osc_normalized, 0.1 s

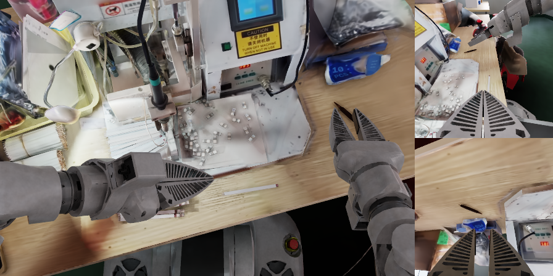R 592 -269 60, 84 -1 -55, 1 100 0, 30. L 461 -6 78, 22 -74 -63, -96 -28 -1, 0. Camera 285 -12 798, 33 0 -94, 1 -100 0

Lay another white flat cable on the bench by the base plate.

[0.000, 0.000, 0.000, 0.000, 0.000, 0.000, 0.48, 0.006, 0.110, 0.067, -0.002, -0.001, 0.065, 1.00]
